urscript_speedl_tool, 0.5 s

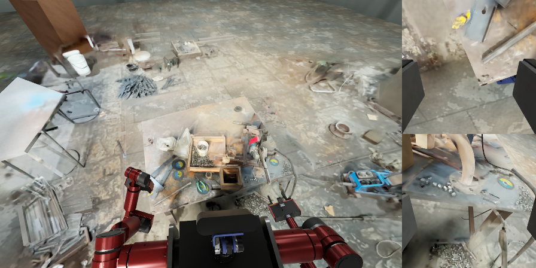R 475 1079 373, -7 39 92, 93 -30 19, 78. L -378 1068 409, 1 100 3, 100 -1 -7, 63. Camera 1241, -1 77 64, 100 1 0

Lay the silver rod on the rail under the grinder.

speedl(in_tool([0.000, 0.000, 0.000, 0.00, 0.00, 0.00]), a=5) # right
rq_move(1) # right
speedl(in_tool([-0.010, 0.075, 0.091, -0.01, -0.03, 0.99]), a=5) # left
rq_move(51) # left
